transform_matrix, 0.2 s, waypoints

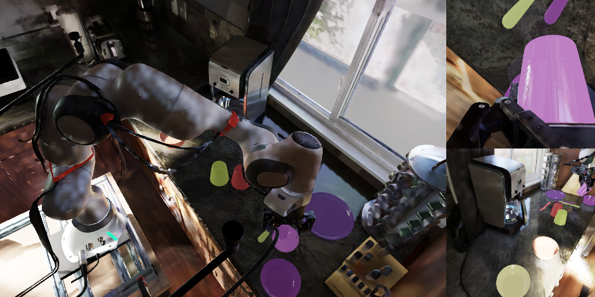R 444 -443 133, -15 -19 -97, 79 -61 -1, 72. Camera 107 -614 915, 37 54 -76, 82 -57 0
matrix: 0.587 0.795 -0.152 0.444 0.773 -0.607 -0.186 -0.443 -0.240 -0.009 -0.971 0.133; gripper: 0.072

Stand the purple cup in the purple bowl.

matrix: 0.519 0.784 -0.341 0.405 0.654 -0.621 -0.433 -0.483 -0.551 0.002 -0.835 0.148; gripper: 0.031
